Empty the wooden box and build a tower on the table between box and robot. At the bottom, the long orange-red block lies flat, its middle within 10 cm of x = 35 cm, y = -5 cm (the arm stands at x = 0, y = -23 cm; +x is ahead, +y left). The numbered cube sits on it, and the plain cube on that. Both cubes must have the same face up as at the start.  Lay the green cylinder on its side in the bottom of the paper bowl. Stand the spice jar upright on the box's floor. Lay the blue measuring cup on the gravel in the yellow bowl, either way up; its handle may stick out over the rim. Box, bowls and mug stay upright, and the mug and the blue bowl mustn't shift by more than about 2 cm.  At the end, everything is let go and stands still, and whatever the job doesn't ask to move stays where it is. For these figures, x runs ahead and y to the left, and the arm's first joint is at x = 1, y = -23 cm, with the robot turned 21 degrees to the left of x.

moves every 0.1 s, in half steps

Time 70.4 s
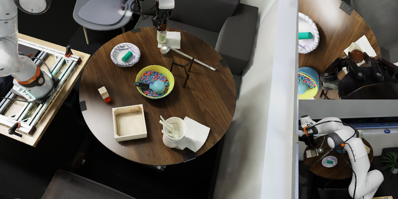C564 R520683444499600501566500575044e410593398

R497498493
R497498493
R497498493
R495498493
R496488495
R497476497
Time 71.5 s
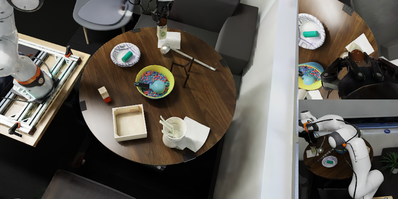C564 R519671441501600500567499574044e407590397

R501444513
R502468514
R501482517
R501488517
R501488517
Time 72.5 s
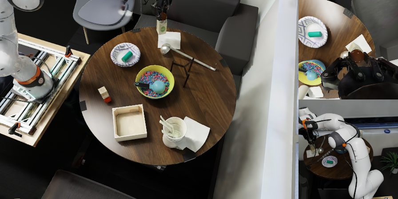C564 R519665442500600500566500575044e407590398

R506502504
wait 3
R497498497
R497498497
R497498497
R497498497
R497498497
R497498497
R497498497
R497498497
R497498497
R497498497
R497498497
R497500497
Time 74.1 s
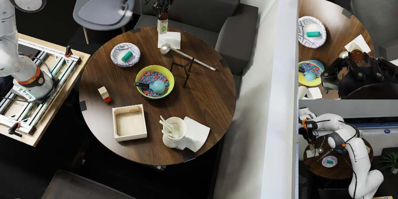C564 R520665443499600501566500575044e408591398

R497500497
R497502497
R497502499
R497502499
hold
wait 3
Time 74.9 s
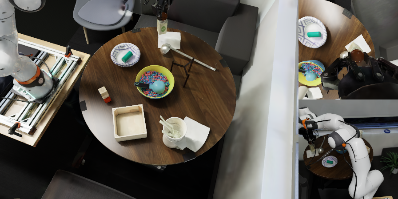C564 R519665443499600501566500575044e407591397

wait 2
R501488497499502498490
R499476494
R490458463500506500490
R481444430500510500490
R467450388500512500490
R456462358500512500490
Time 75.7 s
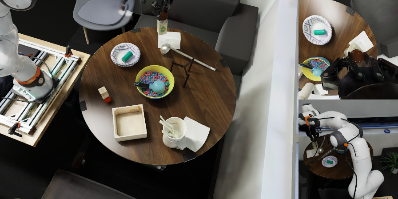C564 R518658432500600501570499572044e403587394

R445482343498512501490
R442494340498512501490
R441502344500512500490
R445504347501512497490
R446504349500512496490
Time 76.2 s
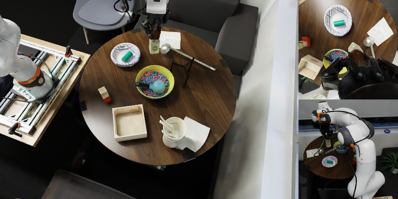C564 R508656400497600500576502565044e391578385

R448502350500512496490
R451500351500512496490
R454500354500510496490
R458498353500510496490
R461498354499510494490
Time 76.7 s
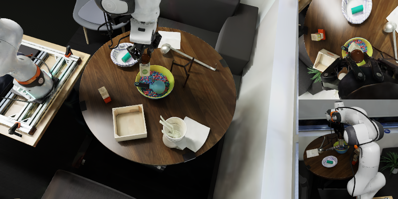C564 R498657369497600501581502558044e380574380

R462498353499510494490
R464498352499510494490
R464496352499510494490
R468496350500510496490
R472512360498510496490
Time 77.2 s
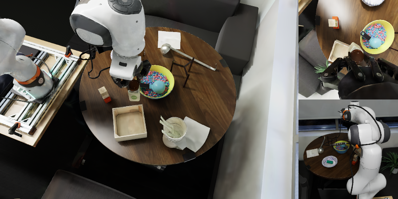C564 R488657339498600502586501551044e375573376

R478528368498510496490
R488554396498506496490
R498576420
R511594450
R519604468
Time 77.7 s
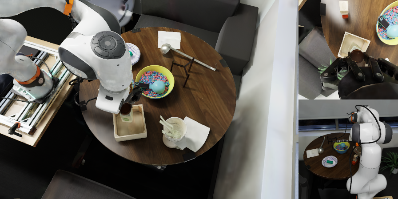C564 R481668322499600503588500547044e376573372

R524594481
R525578487
R524554490
R524534490497498497490
R524516490496498495490
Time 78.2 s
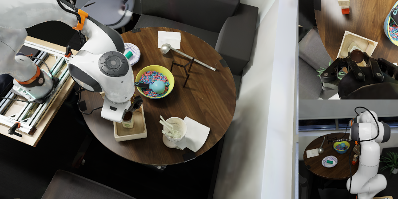C564 R481681321498600503588500547044e380575371

R524506490496498495490
R524502490
R522500490
R518504490
R509510490
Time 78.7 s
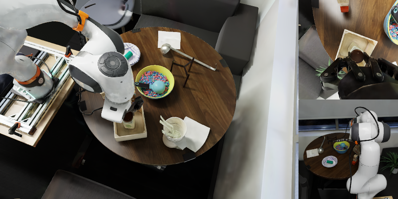C564 R482682321500600502588499547044e381575371

R505510491498498501540
R506510493498498501540
R507506495498498501540
R507504495498498501536
R507504495498498501527
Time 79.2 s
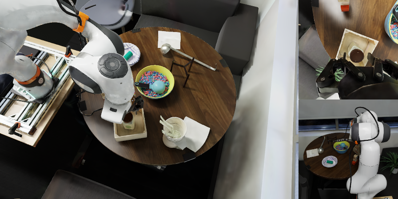C564 R482682320500600502588499547074e381575371

R507506495498498501518
R507506495498498501509
R507504495
R506502498
R506500498
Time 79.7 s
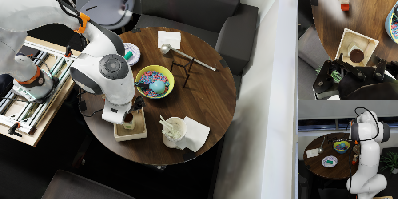C564 R483683320500600502588499547088e382575371

R506498498
R503498497
hold
hold
hold
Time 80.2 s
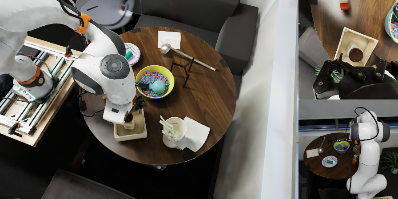C564 R483683320500600501588499548088e382575371

hold
hold
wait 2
R498484501
R498470501
R493430505
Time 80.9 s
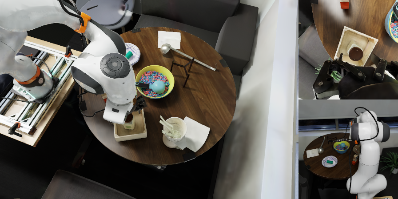C564 R484681319500600501588500548088e381575371

R488394507
R467370519
R447360529
R433380536
R428404540
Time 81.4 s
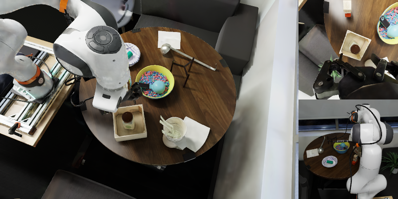C564 R479660321500600501587500549088e373572373

R439438535
R448466531
R460490524
R471502519
R479506516
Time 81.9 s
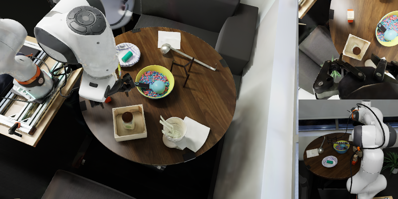C564 R474653324500600500587500549088e366571375

R480506515
R482504514
R483502512
R485500511
R488498507
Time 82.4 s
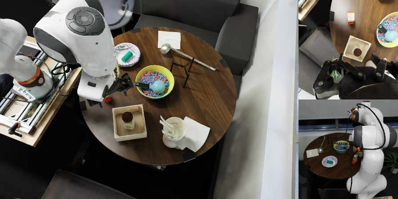C564 R472654325499600501588500548088e365571376

R493498505
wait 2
R506502499
R506502498
R506502498
R506502498
R506502498
R506502498
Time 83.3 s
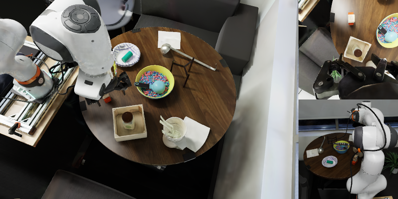C564 R471654325500600501588500548088e363571376

R506502498
R504502498
R504504498
R504502498
hold
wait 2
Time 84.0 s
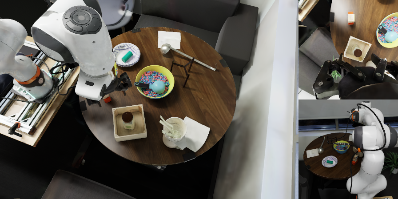C564 R472654325500600501588500548088e363571376

hold
hold
hold
hold
hold
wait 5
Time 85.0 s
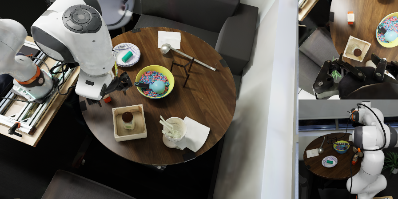C564 R472654325500600501588500548088e363571376

hold
hold
hold
hold
hold
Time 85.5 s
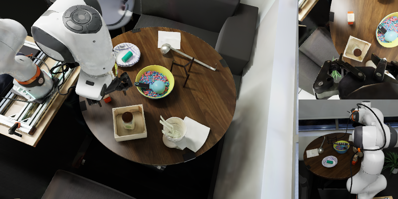C564 R472654325500600501588500548088e363571376

done
